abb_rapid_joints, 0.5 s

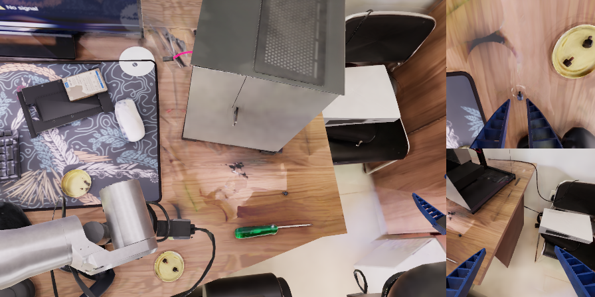R joints 48 -36 -48 -124 74 -57 35, 237 -421 203, 76 29 -58, 34 -94 -2, 102. L joints -56 79 -84 -132 -123 -65 -71, 221 247 34, 0 0 -100, -100 6 0, 23. Camera 169 191 866, 28 -19 -94, -11 -98 16
T_ROB_R: MoveAbsJ [47.7,-36.0,-47.8,-123.8,74.0,-57.4,34.9], vmax, fine, tool0;
T_ROB_R: g_MoveTo 102.2;
T_ROB_L: MoveAbsJ [-55.5,78.7,-83.5,-131.7,-122.5,-64.5,-70.8], vmax, fine, tool0;
T_ROB_L: g_MoveTo 23.1;

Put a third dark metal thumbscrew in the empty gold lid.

T_ROB_L: MoveAbsJ [-53.7,77.4,-84.6,-129.7,-125.0,-63.0,-70.8], vmax, fine, tool0;
T_ROB_L: g_MoveTo 23.5;
